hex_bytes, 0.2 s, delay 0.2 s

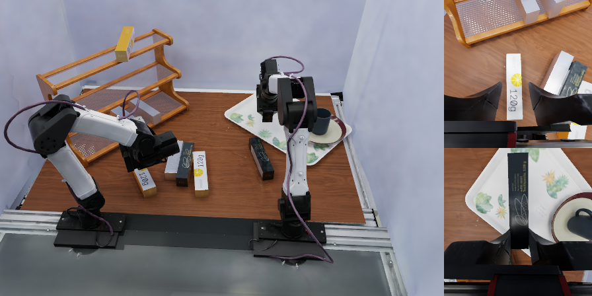R 180 909 1207, 4 76 65, 100 -4 -1, 37. L -267 920 944, -36 57 74, 90 0 44, 62. Camera 1005, 1 67 74, 100 -1 0

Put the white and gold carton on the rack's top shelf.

7F78008028047F8800FFF807806801800800800477
